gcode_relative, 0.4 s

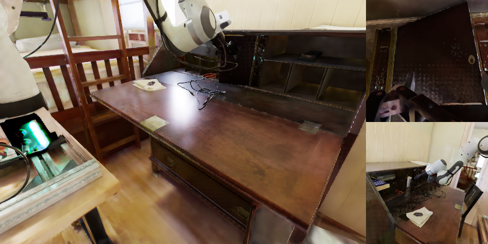R 766 -208 132, 74 -11 -66, 15 99 0, 88. Camera -38 -641 274, 65 59 -48, 66 -75 -2

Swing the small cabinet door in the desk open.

G91 G1 X4.0 Y18.1 Z27.8 A0.1 B1.8 C-9.6 S87.7
